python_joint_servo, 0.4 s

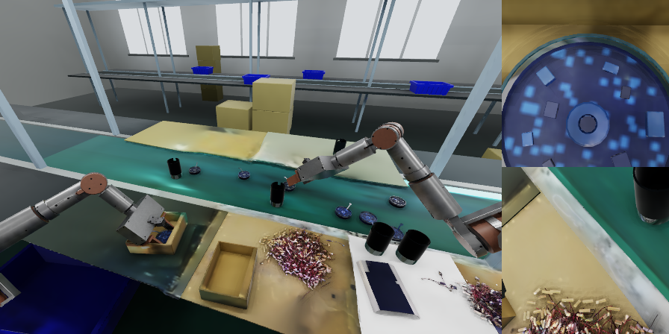R joints -33 59 65 -91 65 86 16, 715 -163 213, 39 58 -72, 56 -77 -31, 71. L joints -123 -51 123 -96 -77 79 49, 636 303 27, -2 -57 -82, -100 5 0, 71. Torso joints 407. Base. Camera 146 0 618, 85 0 -52, 0 -100 0
right.servo_j([-0.575, 1.024, 1.140, -1.585, 1.129, 1.509, 0.273])
right.gripper.move(0.071)
left.servo_j([-2.141, -0.898, 2.145, -1.684, -1.340, 1.385, 0.859])
left.gripper.move(0.071)
torso.move(0.407)
base.move(0.000, 0.000, 0.000)

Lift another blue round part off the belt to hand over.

right.gripper.move(0.072)
left.servo_j([-2.231, -0.881, 2.142, -1.714, -1.397, 1.468, 0.788])
left.gripper.move(0.072)
base.move(0.000, 0.000, -0.001)
